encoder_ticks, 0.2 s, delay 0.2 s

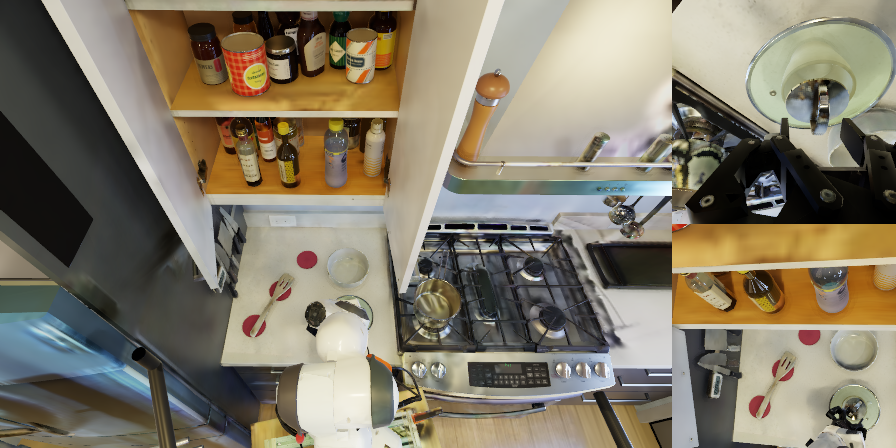R joints -37 -13 25 -164 -71 167 105, 402 -84 140, 31 -38 -87, 75 66 -2, 54. Camera -122 61 1407, 59 -11 -80, -18 -98 0
1632,1895,2330,187,1244,3954,3243,54

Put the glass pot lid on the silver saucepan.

1588,2019,2350,268,1087,3936,3378,14
